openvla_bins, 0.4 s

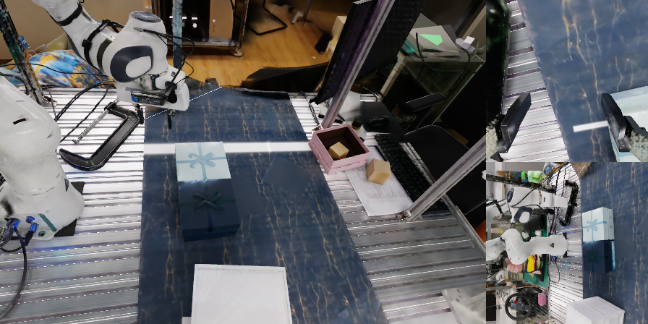R -269 -124 941, -16 65 74, 99 15 8, 76. Camera 773, 15 -65 -74

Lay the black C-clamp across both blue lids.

89 123 127 126 142 145 234
